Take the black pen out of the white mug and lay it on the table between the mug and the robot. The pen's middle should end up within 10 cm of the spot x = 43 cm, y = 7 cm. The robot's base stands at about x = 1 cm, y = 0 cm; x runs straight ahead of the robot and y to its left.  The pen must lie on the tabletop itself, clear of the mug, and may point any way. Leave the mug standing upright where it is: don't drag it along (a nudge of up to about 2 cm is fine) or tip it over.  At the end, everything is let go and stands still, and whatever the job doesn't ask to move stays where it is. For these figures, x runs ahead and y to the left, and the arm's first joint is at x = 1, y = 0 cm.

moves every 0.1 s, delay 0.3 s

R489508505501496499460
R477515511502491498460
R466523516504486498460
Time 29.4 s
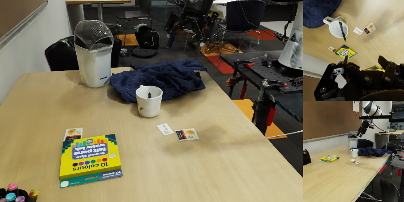C531 R522565420468586461582505444088e623437470

R457528519505483497469
R459527516504484498479
R459530513504482497489
R461531510504480497500
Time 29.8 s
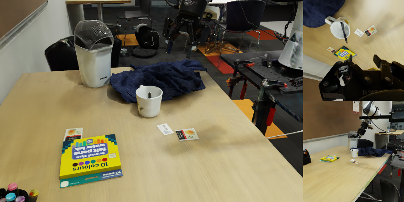C531 R520567422471587460585505448065e621438470

R468524506504484498500
R470524505504484498500
R475523502504484498500
R478521502503484498500
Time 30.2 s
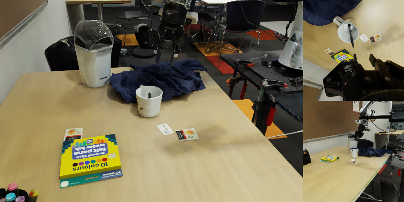C531 R510576427482590461594504465044e609444469

R480519501503484498500
R483517501503486498500
R486514501503487498500
R488512500502489499500
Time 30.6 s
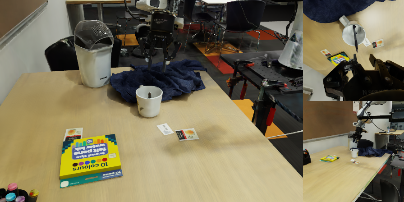C531 R504583428489592462598503478044e601450467

R489510500502490499500
R491506501501492499500
R492506501501492499500
R493506501502492499500
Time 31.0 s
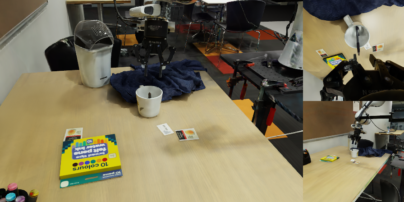C531 R502587428495593464599502489044e597455466

R494506501502492499500
R494504501501494499500
R495502501501496499500
R495500502500497500500
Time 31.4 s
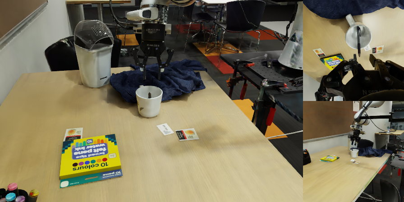C531 R501589427497594465600501495044e595457466

R495499502500497500500
R496499502
R496499502
R497500502
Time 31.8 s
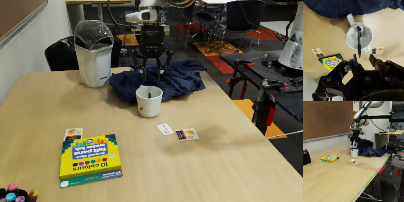C531 R501590427499594465600500497044e594458465

hold
hold
hold
hold
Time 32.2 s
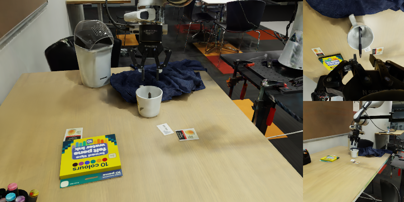C531 R500590428499594465600500499044e593458465

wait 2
R501506497
R501513494
R501520492500499500500
R499523490
R497523489
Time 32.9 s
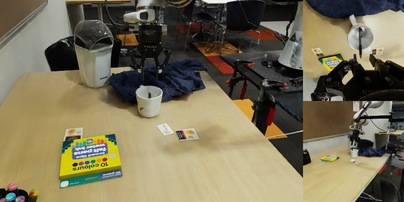C531 R500591428500594466600500500044e593459465

R495516491
R495513492
R495510493
R495510493
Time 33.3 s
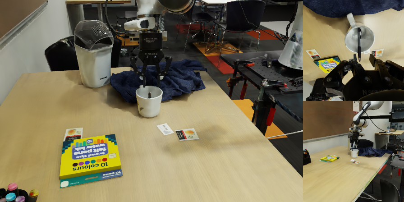C531 R501596426502594466600498501044e591462464

R495510492
R495509492
R495509492
R495509493
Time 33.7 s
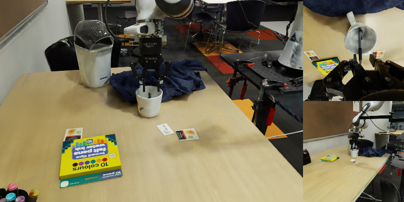C531 R501600425502594466600498502044e589464464

R496506494
R496504494
R496502495499502502500
R496501495499502502500
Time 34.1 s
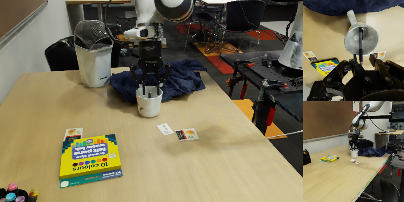C531 R501602424503594466600498502044e588466463

R496501495499502502500
R497501495
R497501495
R498501496
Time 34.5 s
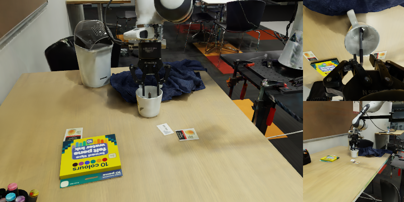C531 R501602424502594466600498502044e588466463

R499501498
hold
hold
hold
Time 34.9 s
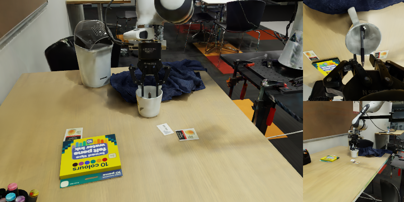C531 R500603423501594466600499500044e588467463

hold
R500499501500500500460
R500499501500500500460
R500499501500500500460
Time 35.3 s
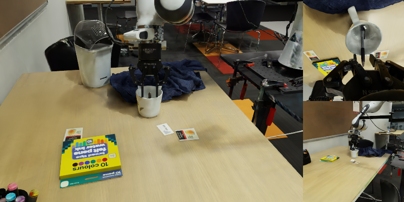C531 R500603423500594466600500500044e588467462

R501499501500500500469
R501499501500500500479
R501499501500500500489
R501499501500500500490
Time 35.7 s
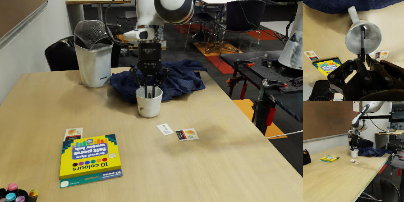C531 R500603423500594466600500500016e588467462

R501499501500500500490
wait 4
R501492499
R501486497
R501467493
R502450489
R505437487
R509431487
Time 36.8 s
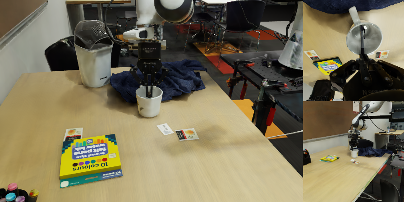C531 R499602423499594465600501500010e589466463

R511443493503500497490
R513457498503500497490
R513477503504500497490
R512492506504501497490
